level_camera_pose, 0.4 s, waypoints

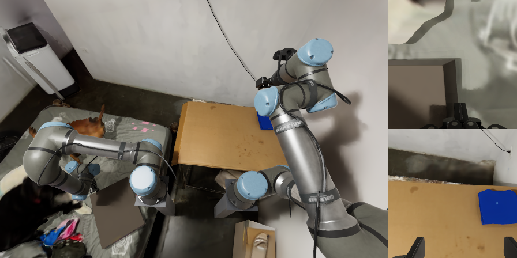R 342 552 561, 4 88 47, 100 -1 -5, 88. L -708 1327 288, 13 96 -26, -43 29 86, 0. Camera 1874, 1 85 53, 100 -1 0
R586638390504588547600499495088 L323832322513596474457529586000

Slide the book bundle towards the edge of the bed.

L324829318513596474457529586000
